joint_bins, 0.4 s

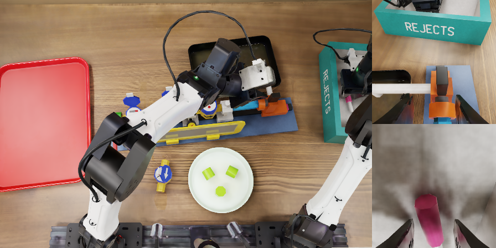R joints -26 144 124 -75 8 -22, 405 -472 21, -16 -7 -99, -5 -100 8, 35. L joints -39 118 86 -8 36 29, 364 -167 156, 12 -85 -52, -99 -13 -1, 36. Camera 24 35 906, 31 0 -95, -1 -100 0

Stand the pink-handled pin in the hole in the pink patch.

128 128 128 128 128 128 93 128 128 128 128 128 128 97
